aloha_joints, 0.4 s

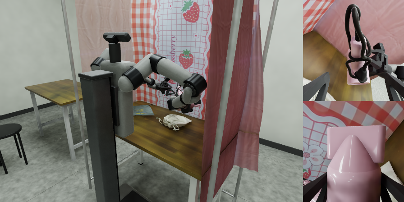R joints -28 79 -74 -134 120 -52 -4, 427 -215 205, 97 9 -24, -18 -46 -87, 66. L joints -32 37 -38 -96 73 35 -47, 470 -42 258, 2 -100 -6, -70 -6 72, 75. Camera -639 -755 651, 73 60 -34, 64 -77 0
[-0.552, 0.647, -0.655, -1.671, 1.277, 0.612, -0.821, 0.84, -0.489, 1.371, -1.298, -2.336, 2.097, -0.914, -0.075, 0.73]

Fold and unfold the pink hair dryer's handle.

[-0.537, 0.618, -0.645, -1.651, 1.298, 0.599, -0.819, 0.85, -0.474, 1.283, -1.305, -2.348, 2.100, -1.049, -0.004, 0.27]
